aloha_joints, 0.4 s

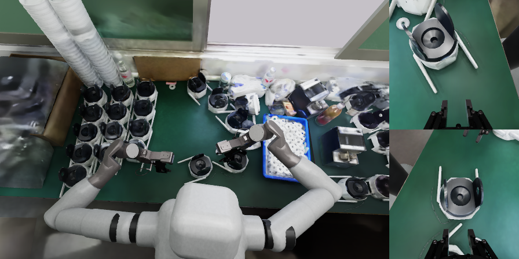R joints 63 57 -64 -111 21 25 79, 316 -98 171, -19 52 -83, 93 37 2, 30. L joints -9 68 20 -126 -16 27 -73, 267 149 117, -8 -59 -80, -99 13 -1, 29. Camera 30 34 1145, 40 0 -92, 4 -100 2
[-0.164, 1.192, 0.357, -2.192, -0.271, 0.470, -1.271, 0.42, 1.092, 0.998, -1.109, -1.940, 0.363, 0.432, 1.387, 0.43]

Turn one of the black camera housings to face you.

[-0.203, 1.111, 0.557, -2.125, -0.149, 0.424, -1.201, 0.41, 1.181, 0.958, -1.273, -2.005, 0.382, 0.473, 1.315, 0.41]
